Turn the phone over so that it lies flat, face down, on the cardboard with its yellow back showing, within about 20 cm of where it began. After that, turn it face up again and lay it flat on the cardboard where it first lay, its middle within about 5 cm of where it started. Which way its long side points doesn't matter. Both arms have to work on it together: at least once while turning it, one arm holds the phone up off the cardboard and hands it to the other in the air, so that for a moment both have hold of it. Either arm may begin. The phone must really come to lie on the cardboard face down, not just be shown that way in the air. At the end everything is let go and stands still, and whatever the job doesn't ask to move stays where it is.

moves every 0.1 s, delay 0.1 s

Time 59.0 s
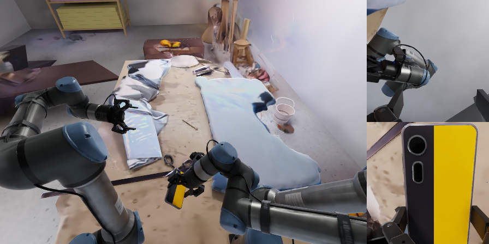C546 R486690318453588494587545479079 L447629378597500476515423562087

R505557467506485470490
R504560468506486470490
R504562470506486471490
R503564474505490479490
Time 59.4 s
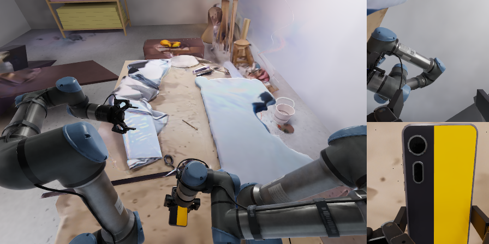C546 R488711307489599497599511499079 L447629378597500476515423562087

R503564478503494487490
R502553487501498496490
R501540493
R500524499
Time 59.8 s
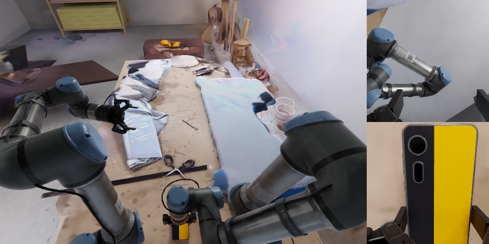C546 R489730301500600500600500504079 L447629378597500476515423562087

R500516499
R500507500
R501503500
hold
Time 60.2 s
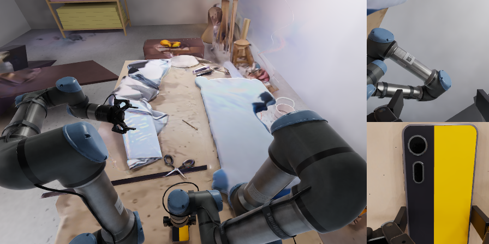C546 R489734301500600500600500504079 L447629378597500476515423562087

hold
hold
R500500500500500500514
R500500500500500500509
R500494500500500500509
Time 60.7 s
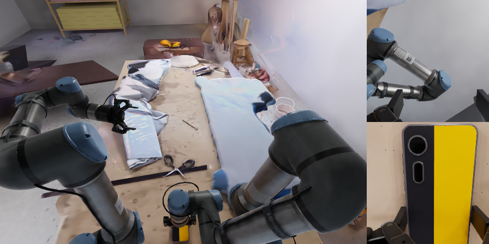C546 R489734301500600500600500504079 L447629378597500476515423562087

R500487500500500500508
R499472500
R499462500
R498463499
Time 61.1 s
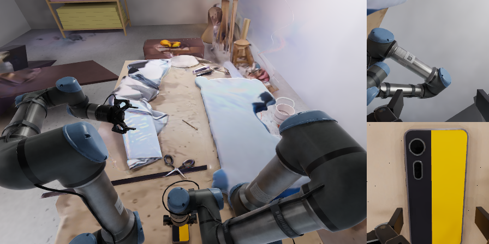C546 R489727301500600500600500504087 L447629378597500476515423562087

R499472499
R499486500
R499493500
hold
